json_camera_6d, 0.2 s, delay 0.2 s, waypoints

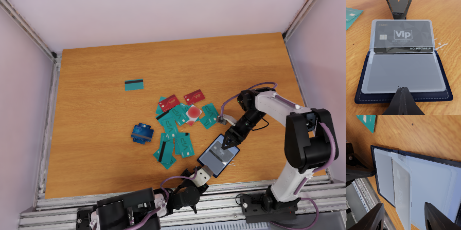R 211 116 829, -49 72 49, 50 -23 83, 41. L 127 213 823, 66 -45 60, 70 66 -27, 0. Camera 864, -2 -34 -94
{"right": {"position": [0.211, 0.116, 0.829], "rotation": [-0.713, -0.655, 0.251, 0.503, -0.228, 0.834], "gripper": 0.041}, "left": {"position": [0.127, 0.213, 0.823], "rotation": [0.282, -0.597, -0.751, 0.699, 0.664, -0.266], "gripper": 0.000}}

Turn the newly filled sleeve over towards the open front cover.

{"right": {"position": [0.196, 0.133, 0.801], "rotation": [-0.725, -0.639, 0.255, 0.473, -0.194, 0.860], "gripper": 0.030}, "left": {"position": [0.125, 0.217, 0.834], "rotation": [0.317, -0.608, -0.728, 0.694, 0.672, -0.259], "gripper": 0.000}}
